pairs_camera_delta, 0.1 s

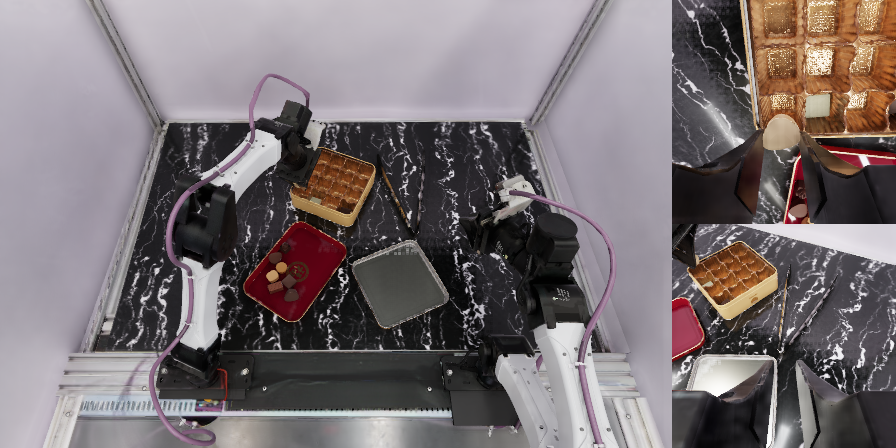R 264 -12 815, -41 -62 67, 91 -36 22, 22. L -93 -107 1051, 18 15 97, 91 36 -22, 30. Camera 938, 0 -52 -86

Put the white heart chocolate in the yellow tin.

R: grip=-1 | L: position x=+1 y=-4 z=+1 rotation rx=+1.0 ry=+0.2 rz=-0.2 grip=-6
